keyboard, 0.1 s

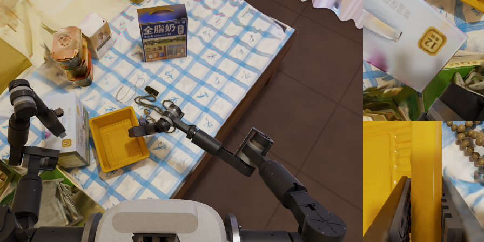R -197 1283 551, -45 85 28, 87 35 34, 13. L -467 1021 456, -1 100 0, 70 0 -71, 80. Camera 1345, 0 90 43, 100 0 0

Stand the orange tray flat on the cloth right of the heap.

R> a1 r7 s1 x13
